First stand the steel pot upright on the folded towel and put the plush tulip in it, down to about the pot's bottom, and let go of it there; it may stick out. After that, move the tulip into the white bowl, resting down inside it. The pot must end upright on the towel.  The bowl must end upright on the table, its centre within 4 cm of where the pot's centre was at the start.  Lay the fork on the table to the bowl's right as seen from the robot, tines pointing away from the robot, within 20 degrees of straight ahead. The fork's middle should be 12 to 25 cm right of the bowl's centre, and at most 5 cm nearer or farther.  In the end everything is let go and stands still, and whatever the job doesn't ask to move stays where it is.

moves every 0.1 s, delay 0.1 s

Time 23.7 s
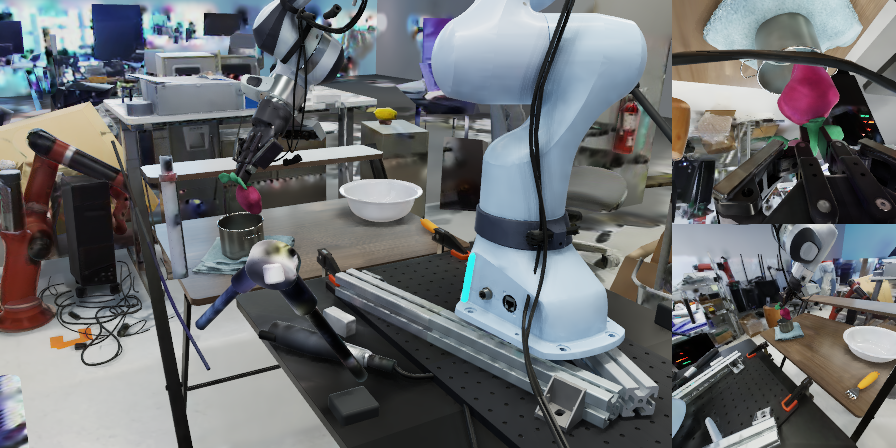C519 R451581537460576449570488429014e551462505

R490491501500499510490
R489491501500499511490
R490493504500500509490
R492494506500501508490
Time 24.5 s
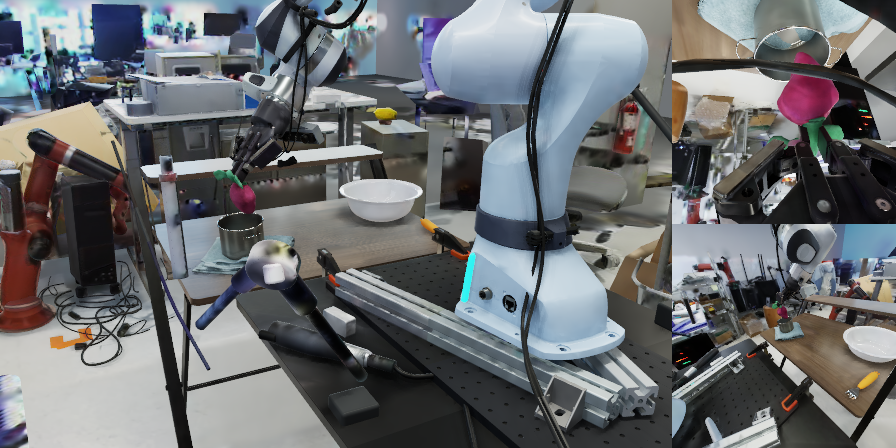C519 R450579534456572447572493431014e553461505

R494496508500501504490
R495497507500501503490
R496498506
R497499504
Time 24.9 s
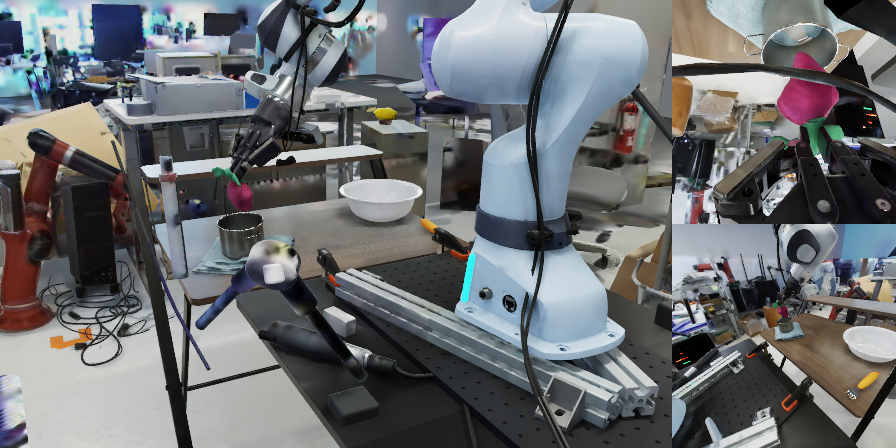C519 R449578535453571448572496430014e554461505

R498500502
hold
hold
hold
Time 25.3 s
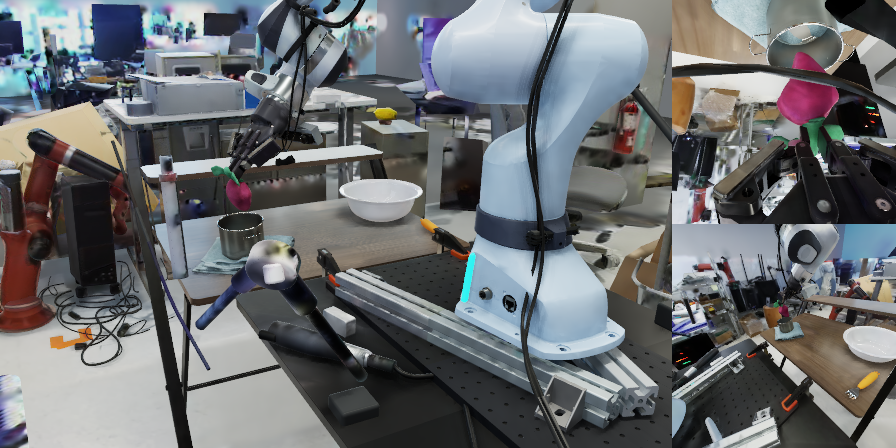C519 R448578536452570448571497430014e554462506

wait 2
R497507496500501499490
R494515492500503498490
R493528491501504497490
R494539490500504497490
R497545492500503497490
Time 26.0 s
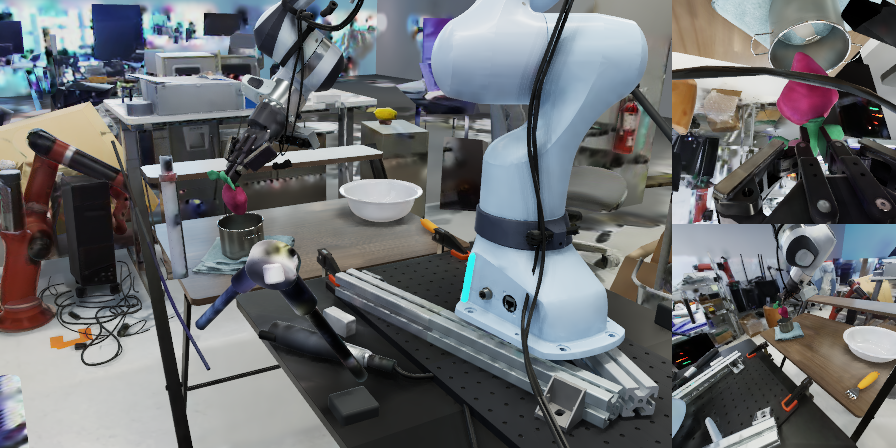C519 R446581535451571449570497429014e552464507

R499546494499503497490
R500540497
R501533500
R501523502
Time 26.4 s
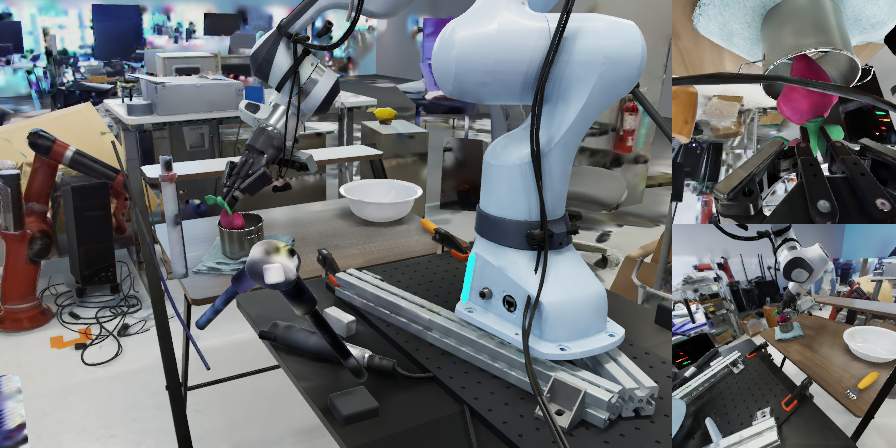C519 R444593533451571449568495427014e550469510

R501516503
R501510503502498499490
R502507503503498499490
R502505503503498498490
